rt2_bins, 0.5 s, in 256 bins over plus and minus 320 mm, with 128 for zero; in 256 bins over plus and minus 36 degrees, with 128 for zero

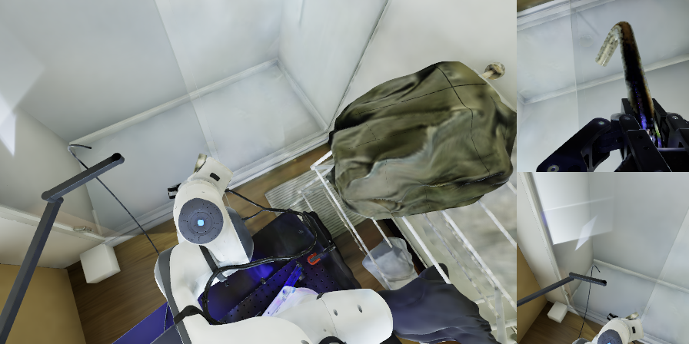R 459 38 279, 53 -12 -84, 41 90 13, 22. Camera 154 63 1000, 29 -23 -93, -62 -78 0

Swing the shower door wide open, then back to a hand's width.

0 118 137 128 128 129 119 254
